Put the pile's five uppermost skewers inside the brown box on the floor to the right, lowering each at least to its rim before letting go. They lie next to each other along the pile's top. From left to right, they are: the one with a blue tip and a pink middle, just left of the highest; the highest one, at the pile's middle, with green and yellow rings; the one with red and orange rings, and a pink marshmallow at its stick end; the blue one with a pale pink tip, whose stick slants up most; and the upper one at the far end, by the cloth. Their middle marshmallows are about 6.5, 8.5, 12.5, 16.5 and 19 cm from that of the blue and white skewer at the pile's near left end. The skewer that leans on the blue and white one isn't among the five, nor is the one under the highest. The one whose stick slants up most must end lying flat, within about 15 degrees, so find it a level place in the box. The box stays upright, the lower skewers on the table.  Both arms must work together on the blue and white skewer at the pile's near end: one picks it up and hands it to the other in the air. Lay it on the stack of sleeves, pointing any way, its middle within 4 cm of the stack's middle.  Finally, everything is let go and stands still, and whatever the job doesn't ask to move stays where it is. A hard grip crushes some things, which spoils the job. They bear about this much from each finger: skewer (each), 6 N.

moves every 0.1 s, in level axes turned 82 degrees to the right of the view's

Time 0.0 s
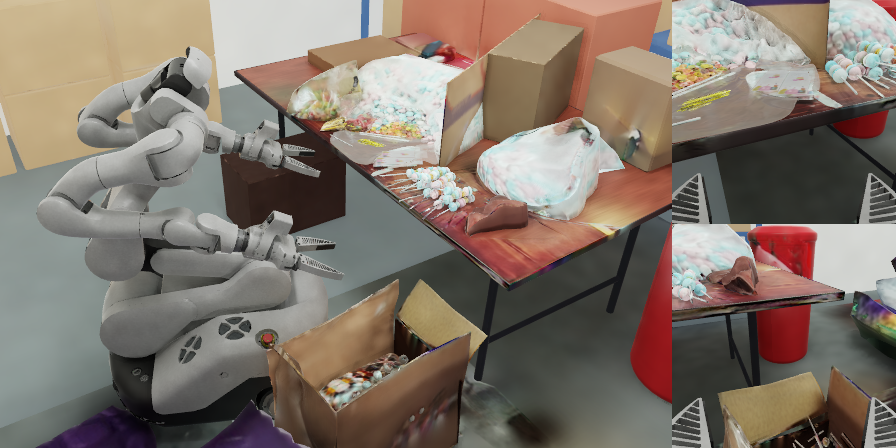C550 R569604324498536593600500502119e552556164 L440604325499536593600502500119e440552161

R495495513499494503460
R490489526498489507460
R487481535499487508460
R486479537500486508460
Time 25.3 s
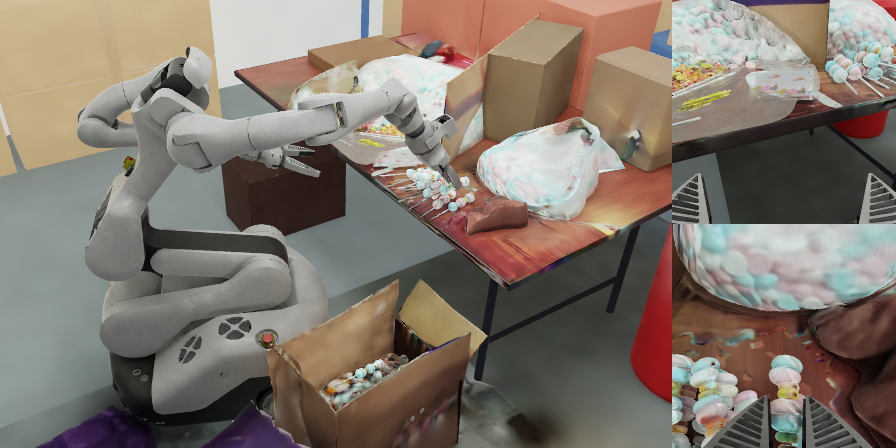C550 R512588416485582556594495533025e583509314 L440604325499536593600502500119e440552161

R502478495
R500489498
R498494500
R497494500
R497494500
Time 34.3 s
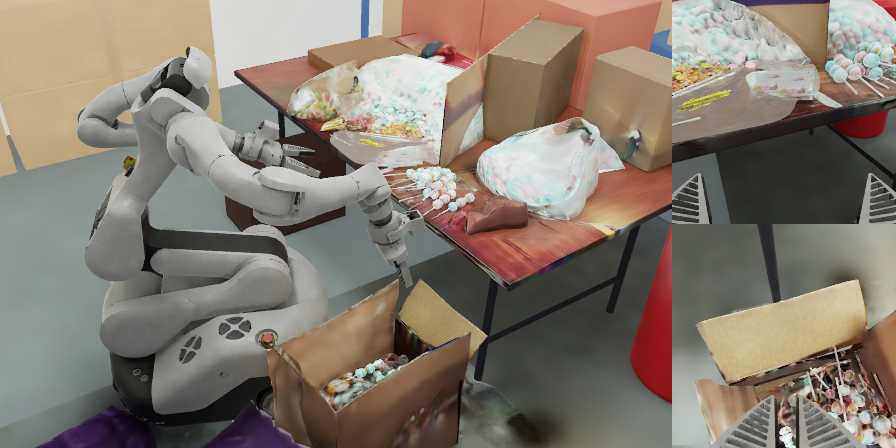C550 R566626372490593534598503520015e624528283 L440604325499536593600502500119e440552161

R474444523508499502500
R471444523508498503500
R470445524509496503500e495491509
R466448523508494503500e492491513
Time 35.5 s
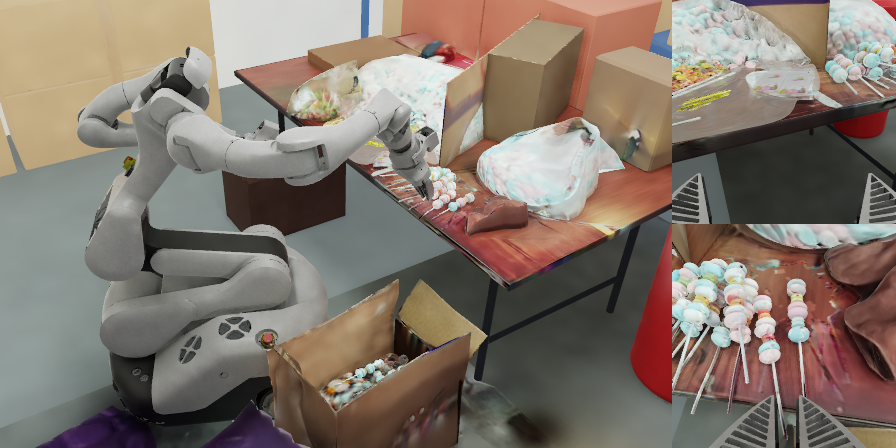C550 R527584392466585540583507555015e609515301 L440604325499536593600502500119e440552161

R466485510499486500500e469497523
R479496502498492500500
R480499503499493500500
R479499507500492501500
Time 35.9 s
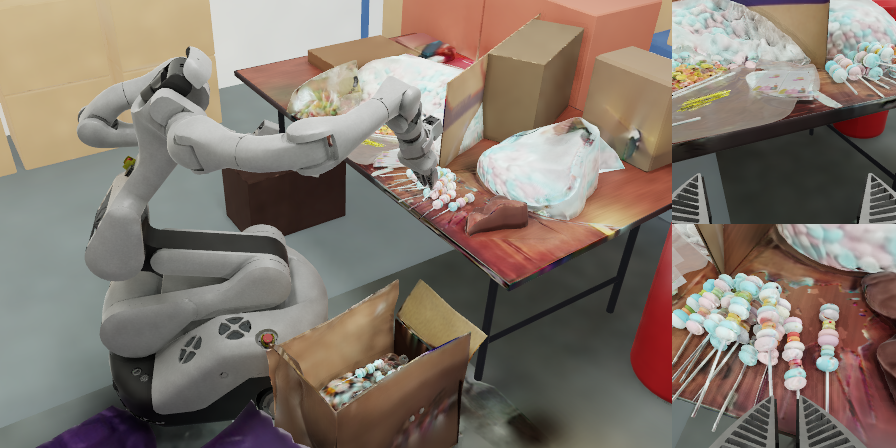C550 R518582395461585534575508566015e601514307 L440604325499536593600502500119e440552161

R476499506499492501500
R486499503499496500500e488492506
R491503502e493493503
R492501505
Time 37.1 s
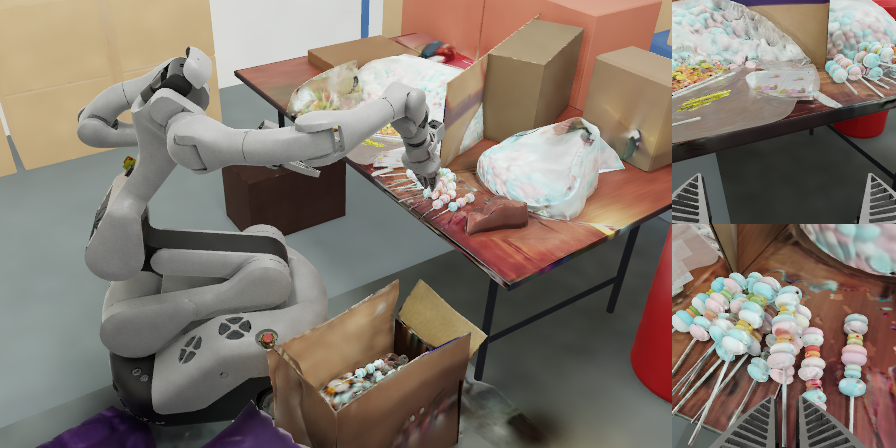C550 R511590398459586531571508570015e593514311 L440604325499536593600502500119e440552161

R496494502
R497493501
R497495500
R497495500
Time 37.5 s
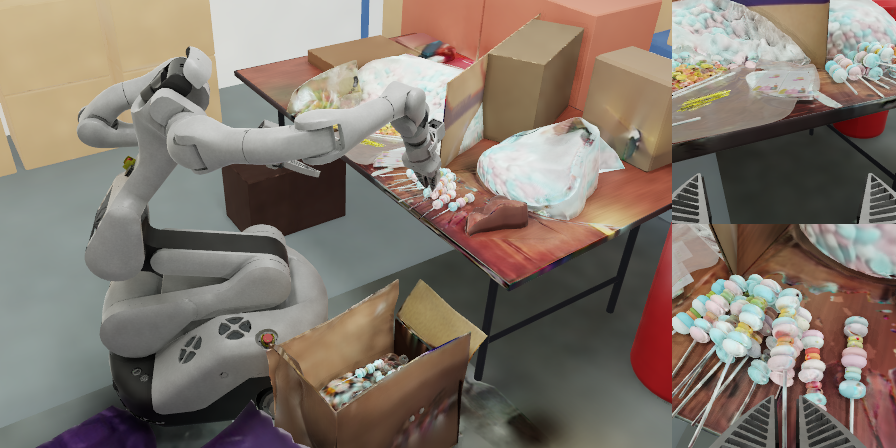C550 R511589398459586531571509570015e593513311 L440604325499536593600502500119e440552161

R498495501
R499496501
R499497501
R499498500
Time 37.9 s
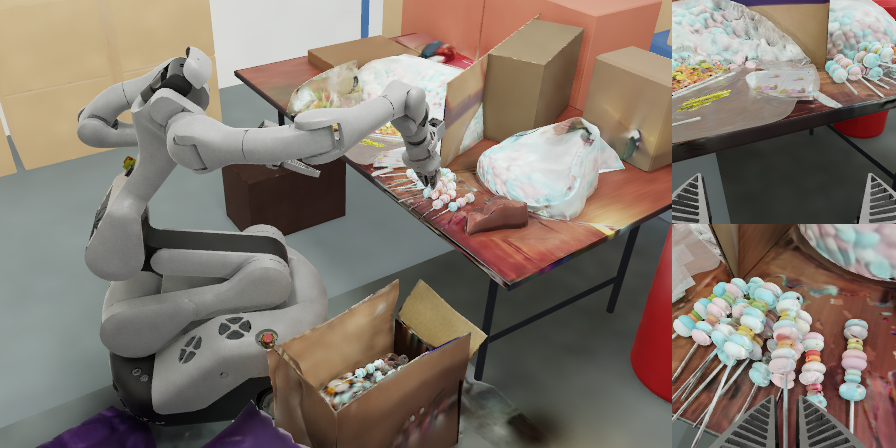C550 R510588398459586532571509570015e593513311 L440604325499536593600502500119e440552161

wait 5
R495511504
R490522508500501500500
R490525507
R495522505
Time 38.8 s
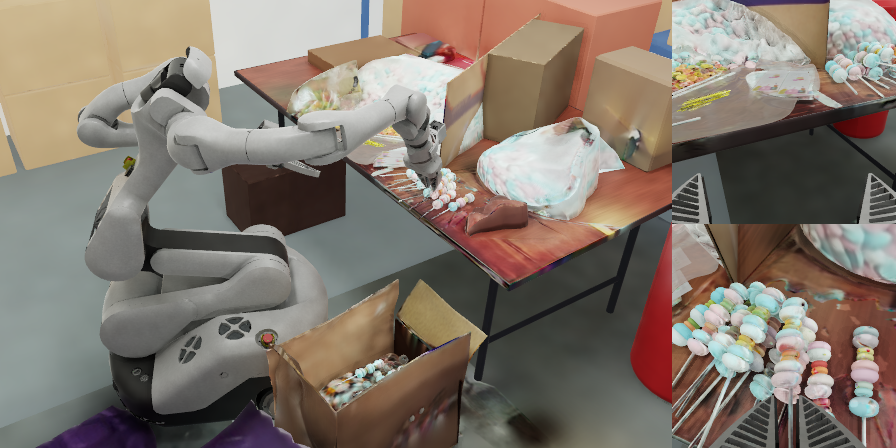C550 R506593401458585532572509569015e590516313 L440604325499536593600502500119e440552161

R498517504
R499515503
R500512501
R501511501
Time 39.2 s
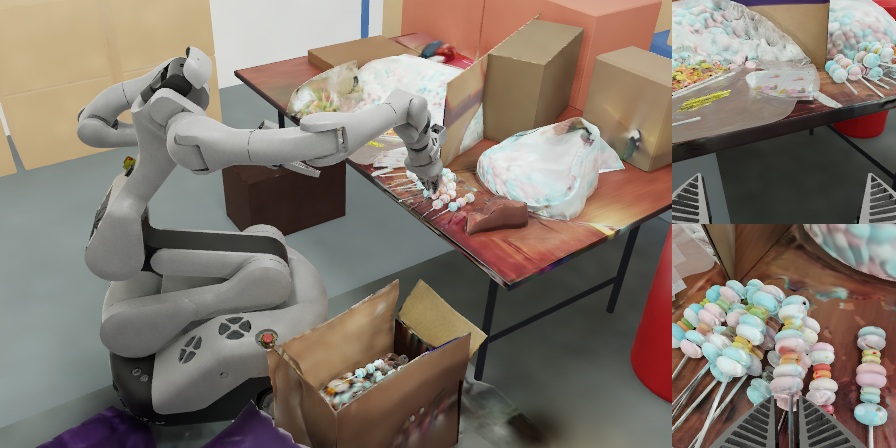C550 R505596402458585532572509569015e588517313 L440604325499536593600502500119e440552161

R502508501500500499491
R503507500500500499491
R503506500
R504506500499500499505
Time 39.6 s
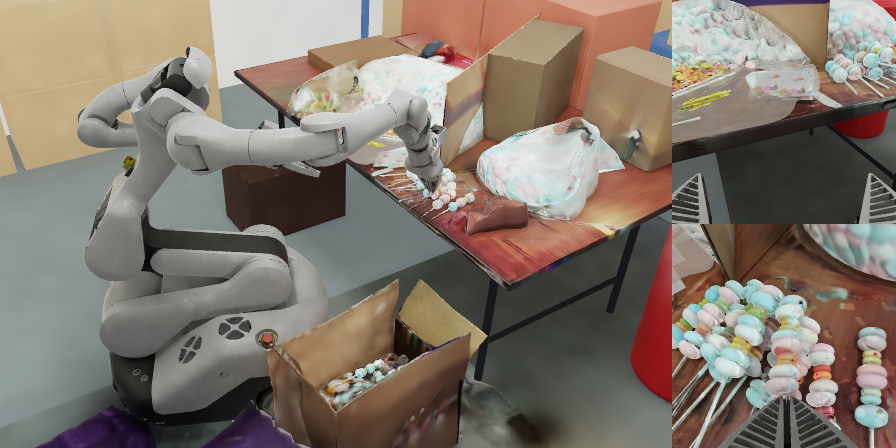C550 R505596402458585532572509569001e588518313 L440604325499536593600502500119e440552161

R503507500499500499505
R503505499
R502503499
R502502499
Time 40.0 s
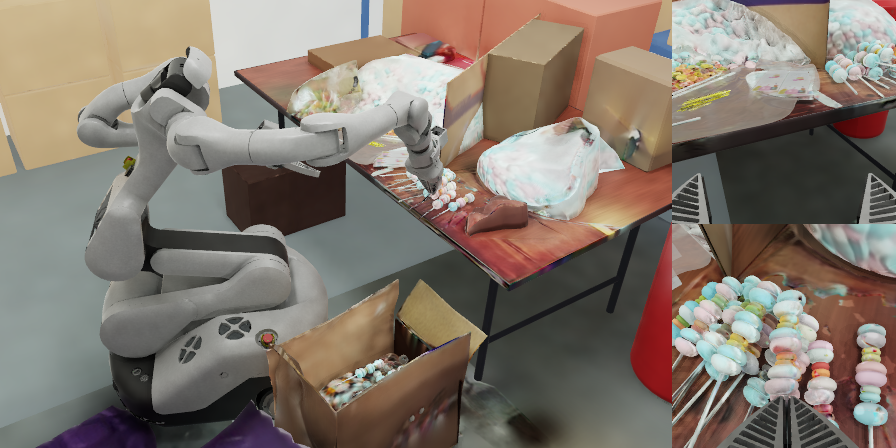C550 R505597402459585532572509569002e588518313 L440604325499536593600502500119e440552161

R503496498
R504490497
R506479496
R505470495
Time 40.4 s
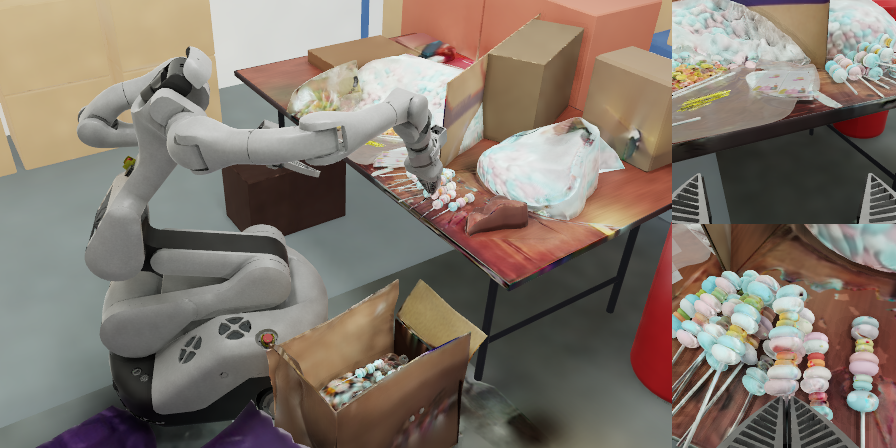C550 R508594401460586531572509569002e589516313 L440604325499536593600502500119e440552161

R505465495
R505464495e509487495
R502475497e506493497
R500488499
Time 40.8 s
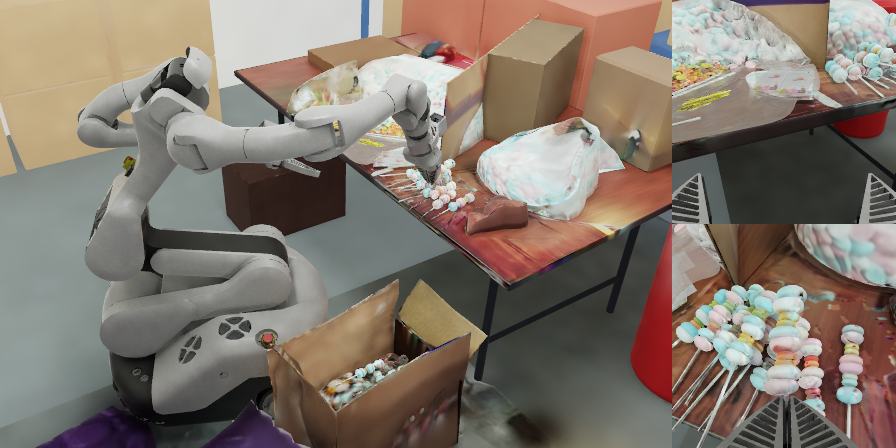C550 R510585399460586531572509569002e591512312 L440604325499536593600502500119e440552161

R498495500
R496494500
R496494500
R496494500
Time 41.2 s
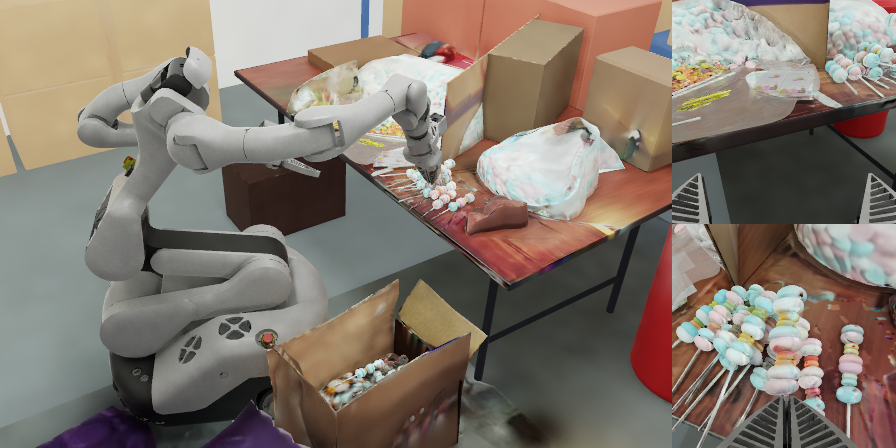C550 R510585399460586531572509569002e591512312 L440604325499536593600502500119e440552161

R497496500
R498497500
R499498500
hold
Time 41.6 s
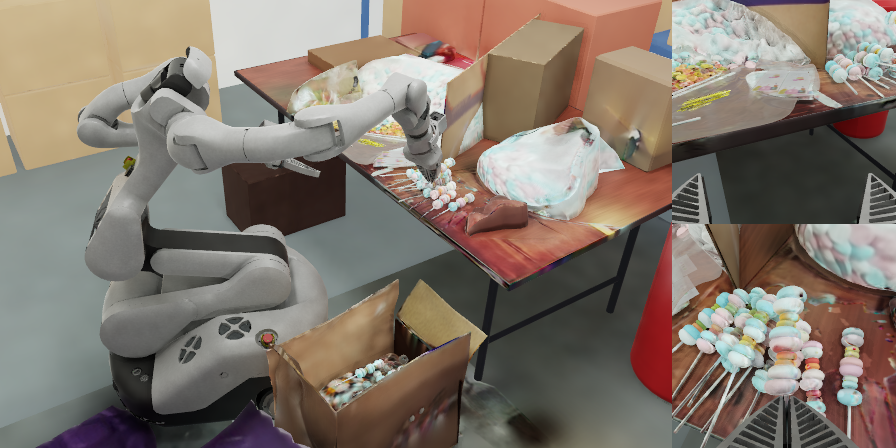C550 R510584399459586532572509569002e592512311 L440604325499536593600502500119e440552161

hold
hold
R512500493501504500500
R525500487501508499500
R535500486501510498500
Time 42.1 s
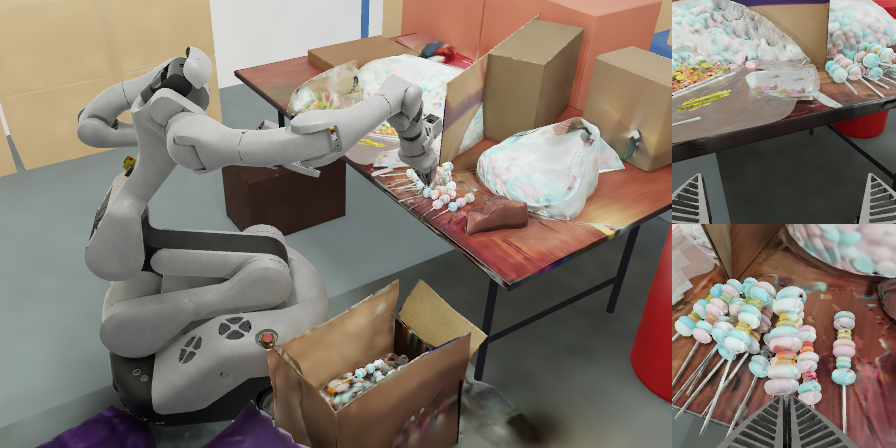C550 R515584395462586534576508564002e598512308 L440604325499536593600502500119e440552161

R536499487501510498500
R536500487501510498500
R536502487501510498500
R535501486501510499500
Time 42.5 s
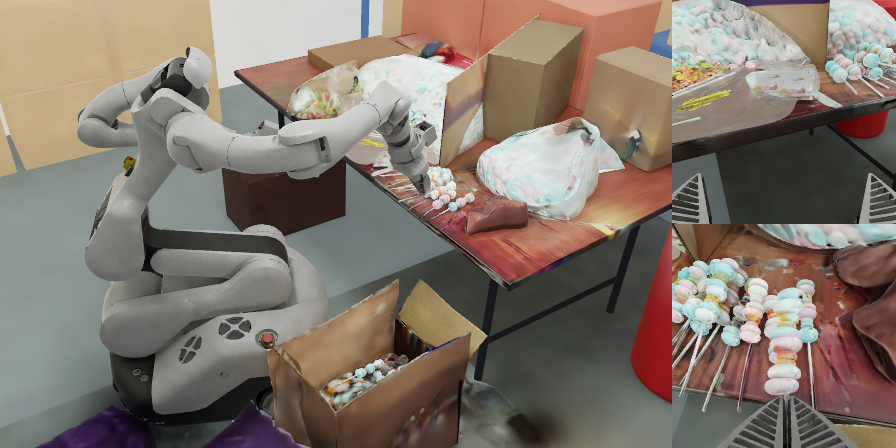C550 R528584389469586540584506553002e609513301 L440604325499536593600502500119e440552161

R535501486501510499500
R536502486501510498500
R535504486501510498500
R534507485500510498500
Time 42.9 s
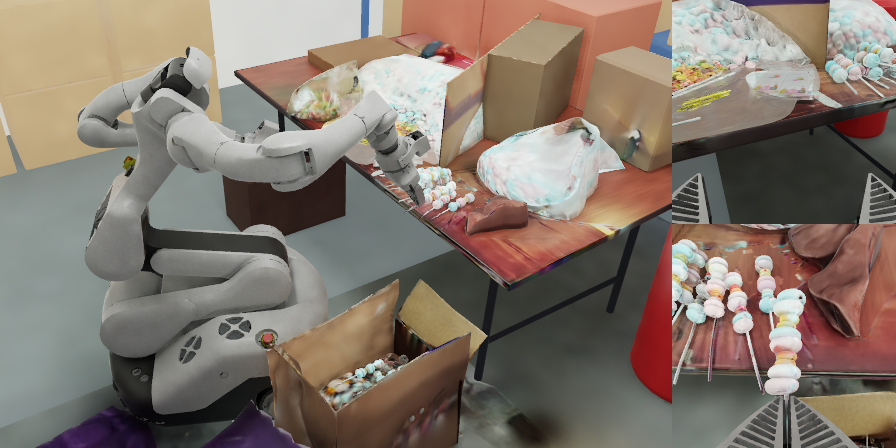C550 R541585383477587544591503542002e618514292 L440604325499536593600502500119e440552161

R533509485499510498500
R532513486499509499500e516513480
R531516486499508499500e515514480
R529524485498508499500
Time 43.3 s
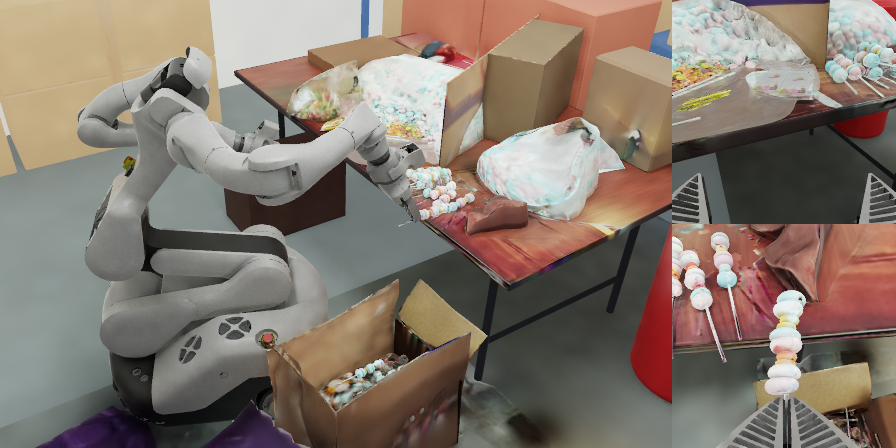C550 R553589378483587546595502531002e624517285 L440604325499536593600502500119e440552161

R526528485497507499500
R523531487496506499500
R523533489496505498500
R520536490497504498500
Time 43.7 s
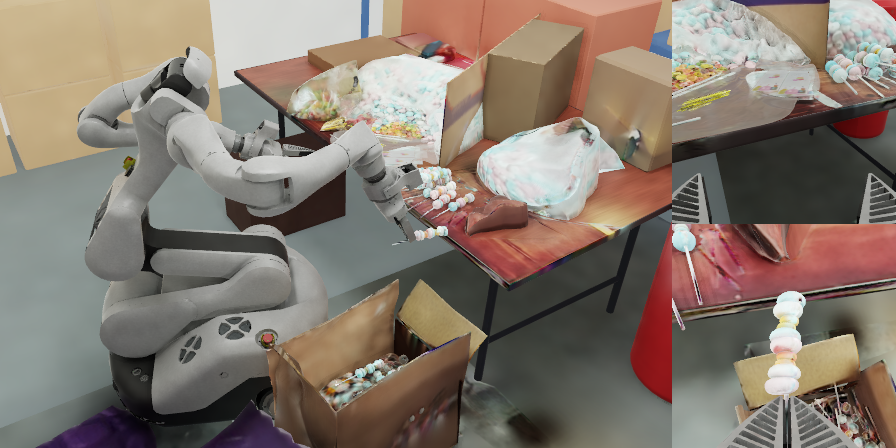C550 R561599373488589543597502524002e627522280 L440604325499536593600502500119e440552161

R518538490496503499500
R514539491495502499500
R514539493496502499500
R513539493496501499500
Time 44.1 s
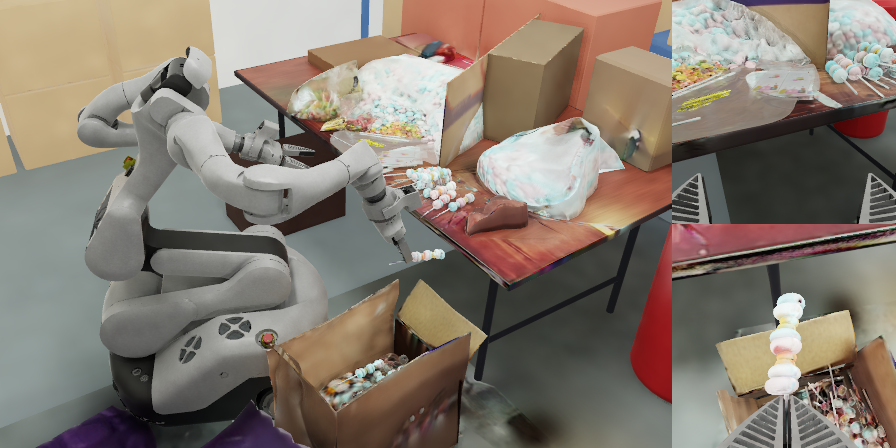C550 R566612371489591539598502522002e627526278 L440604325499536593600502500119e440552161

R513540492496501499500
R515540493496501499500
R514540492496501499500
R516539492497500499500
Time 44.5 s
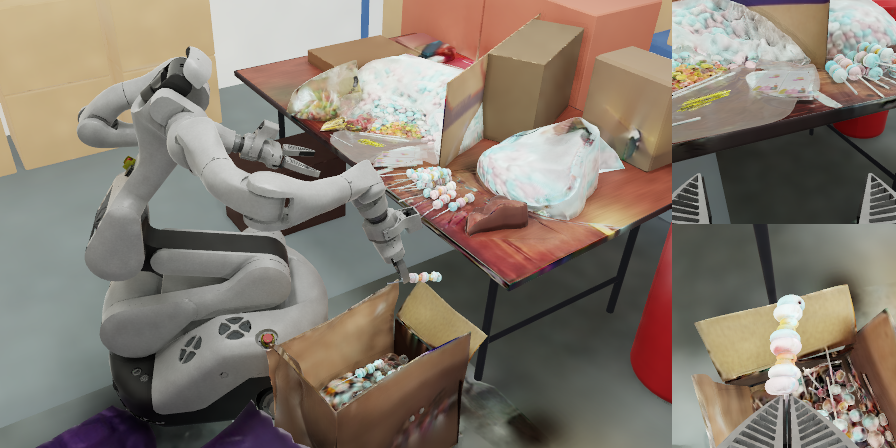C550 R571626369490593535598502522002e627530277 L440604325499536593600502500119e440552161

R516538491497500499500
R519538490498500499500
R520537491498499498500
R521536489499499498500
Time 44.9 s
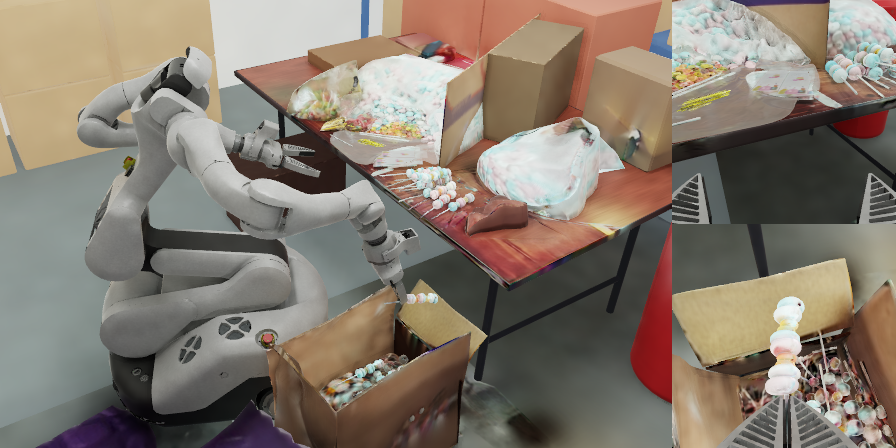C550 R577638366491594533597501523002e628533275 L440604325499536593600502500119e440552161

R522535490499498498500
R522535488500498498500
R524534489500498498500
R524533487500497499500
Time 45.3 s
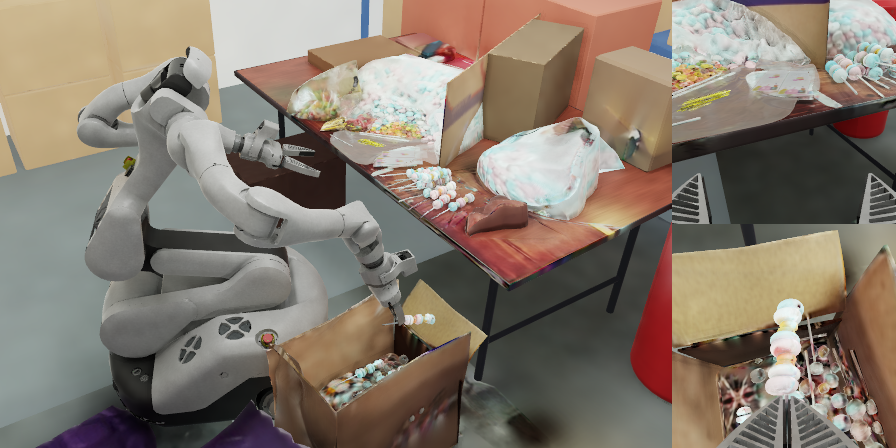C550 R584650364491594534596499527002e629537271 L440604325499536593600502500119e440552161

R526532488501497498500
R527532488502497498500
R526532487502497498500
R526532487501497498500
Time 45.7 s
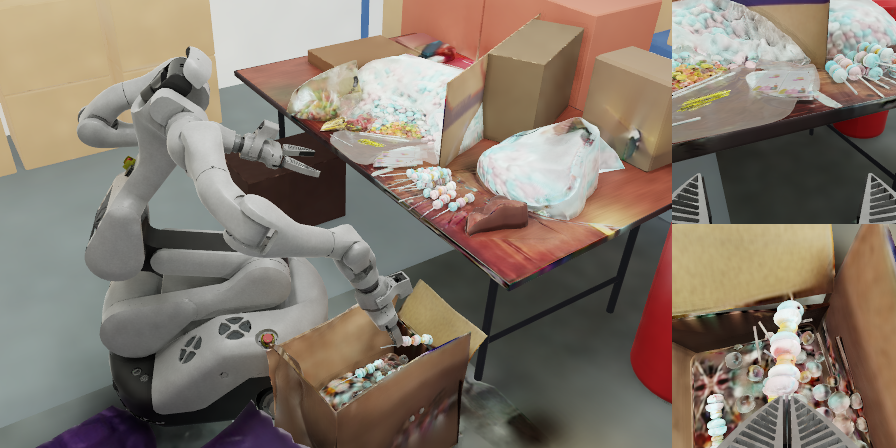C550 R594661361491593537595496532002e630539265 L440604325499536593600502500119e440552161

R526531487501496498500
R524532486502496498500
R522534484502497498500
R513523487
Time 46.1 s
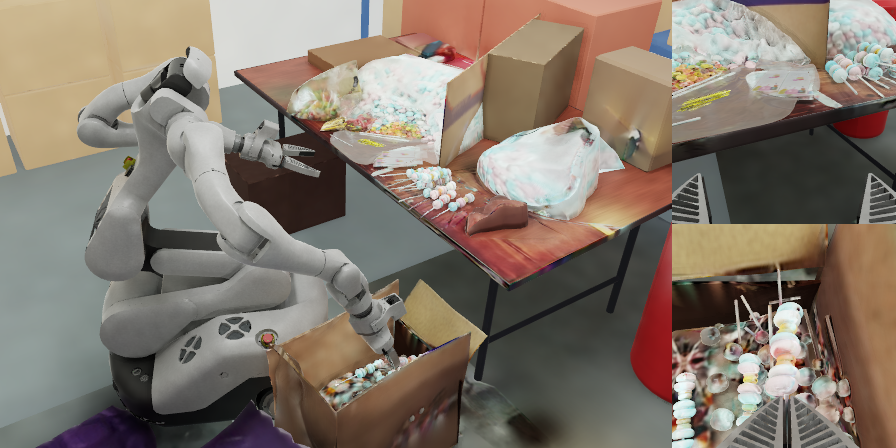C550 R601671357491592539593493537002e631542262 L440604325499536593600502500119e440552161

R509521487500498499500
R508522489501497499500
R509525486500497498500
R506516490
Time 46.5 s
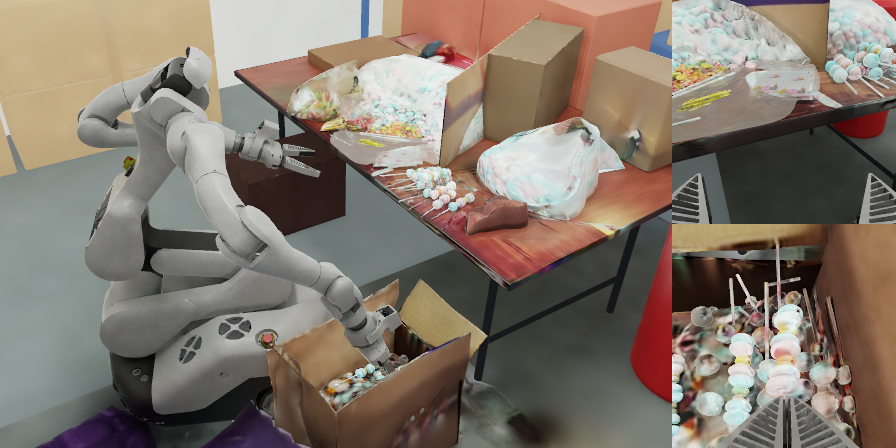C550 R604677355491591540592491539002e631543261 L440604325499536593600502500119e440552161

R504514491
R504514492500499499500
R504515490
R504512491500498499500
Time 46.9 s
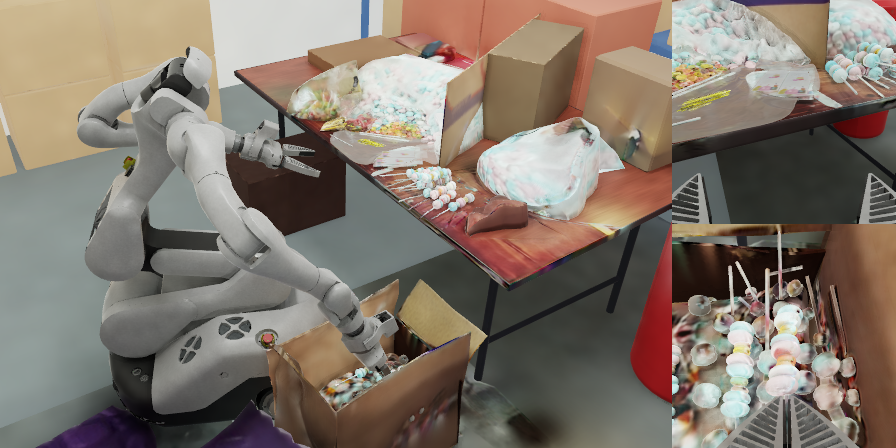C550 R605681353491591540591491540002e630545261 L440604325499536593600502500119e440552161

R504510492
R503510493e500497503
R502510493e500497504
R502503503502499500500
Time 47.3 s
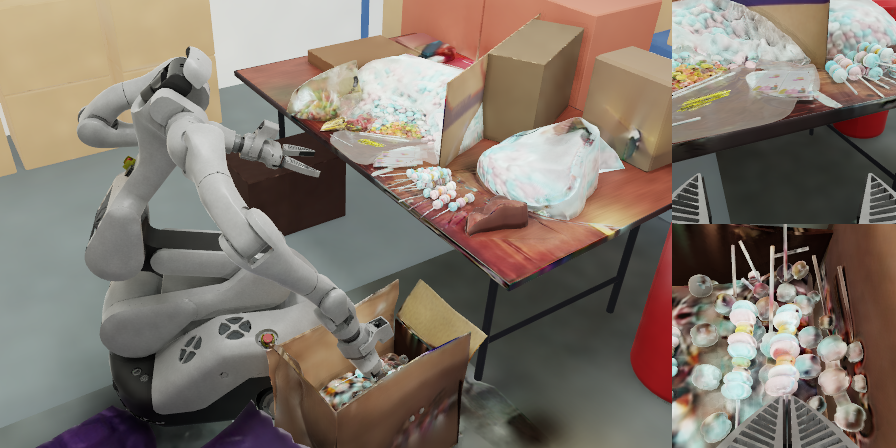C550 R606685350492592539591491541002e630545261 L440604325499536593600502500119e440552161

R502503502
R502503499
R501503498500499499515
R501503498500499499515
